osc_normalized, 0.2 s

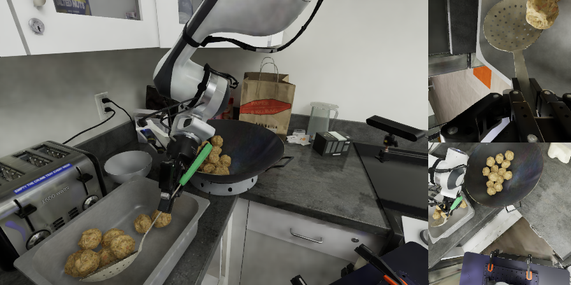R 405 305 151, -61 52 -59, 45 -38 -81, 17. Camera 47 362 492, 80 -39 -46, -44 -90 1

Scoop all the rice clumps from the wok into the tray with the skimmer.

[0.004, 0.043, 0.052, -0.077, 0.139, -0.092, 1.00]
